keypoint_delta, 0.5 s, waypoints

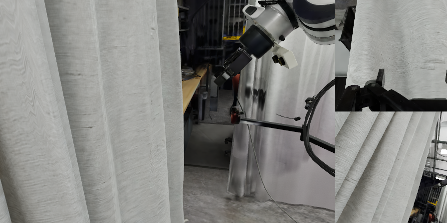R 133 136 669, -65 75 12, -18 -1 -98, 88. Camera 718, 0 32 95, 100 0 0

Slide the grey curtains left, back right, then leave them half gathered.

R469460608440433501452435499
